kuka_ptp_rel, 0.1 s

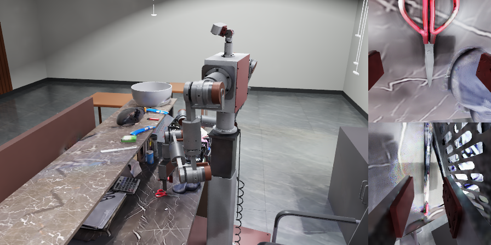R joints 108 -98 -116 -81 -15 111 33, 285 -200 73, -5 -30 -95, -17 -94 31, 27. L joints -86 -88 150 -107 3 103 -62, 270 188 73, -1 1 -100, 5 -100 -1, 84. Camera -429 1654 1043, 36 -87 -34, -93 -38 0

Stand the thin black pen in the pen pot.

R: PTP_REL {A1 -0.31, A2 0.22, A3 -0.18, A4 -0.06, A5 -0.04, A6 -0.65, A7 0.31}
R: GRIP(21.8)
L: GRIP(83.8)
